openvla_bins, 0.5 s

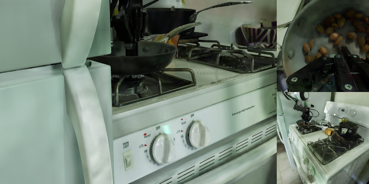R -13 -80 673, 1 96 28, -38 27 -88, 9. Camera 194, 0 -95 -30

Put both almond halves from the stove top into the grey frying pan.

128 127 128 128 128 128 79
